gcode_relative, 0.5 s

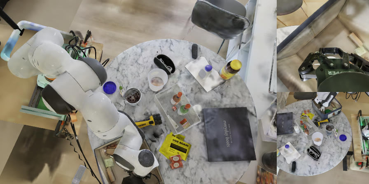R 508 -444 33, -8 -33 -94, -99 16 3, 71. Camera 498 -303 1166, -5 28 -96, 98 19 0

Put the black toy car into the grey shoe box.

G91 G1 X-0.5 Y0.0 Z-0.6 A-0.2 B0.1 C0.0 S88.2
